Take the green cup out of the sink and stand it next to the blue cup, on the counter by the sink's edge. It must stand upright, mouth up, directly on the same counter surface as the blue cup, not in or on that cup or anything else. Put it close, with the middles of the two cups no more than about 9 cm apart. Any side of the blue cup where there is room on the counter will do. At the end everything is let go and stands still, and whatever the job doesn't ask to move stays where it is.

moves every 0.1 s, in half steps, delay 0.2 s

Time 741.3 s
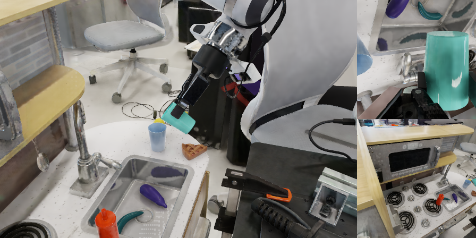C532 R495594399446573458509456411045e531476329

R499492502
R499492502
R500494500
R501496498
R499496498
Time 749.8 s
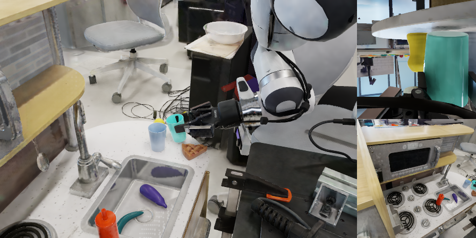C532 R496619428404529505495500400045e548508350

R501504498
R501504496
R502504494
R502504494
R502504494
R502504494
R502504494
R502504494
R502504494
R502504494
R502504494
R502504494
R502504494498500499524
R502504494498500499524
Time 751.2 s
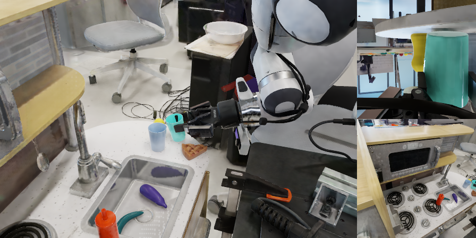C532 R495619429404528505495501400045e549509350

R502504494498500499524
R499496498500500500516
R495486505501500502508
R495480509
R495480511
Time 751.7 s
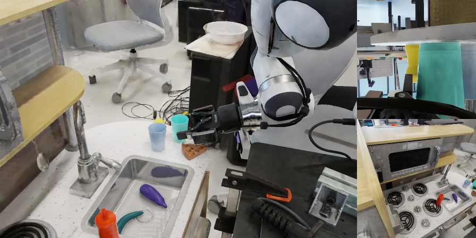C532 R496622427404529504496500400069e548510350

R497480510
R498484508
R501490504
R504496501
R506500500
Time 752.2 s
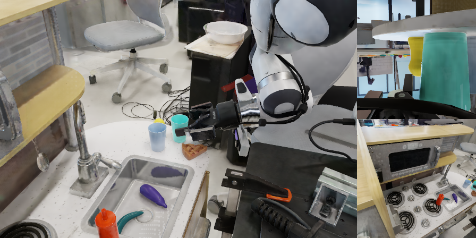C532 R495620428404528504496501400069e548510350

R506502500
R504500499
hold
R499496498
R503484497
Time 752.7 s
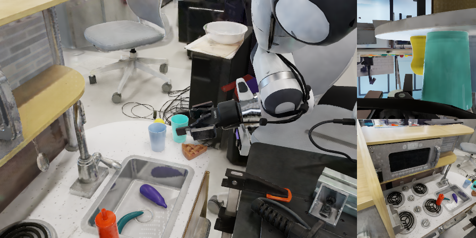C532 R496620429404529505495501400069e548509350

R507474496
R518454495
R529438493
R539428492
R545426485
R543436480499496496500
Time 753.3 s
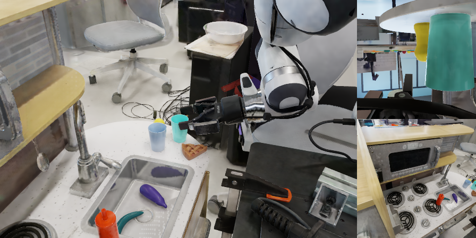C532 R498615430404527507493501400069e548505350

R537446479499494496500
R523464477499494496500
R510480478499494498500
R502492478499494498500
R497498479499494498500e486498490
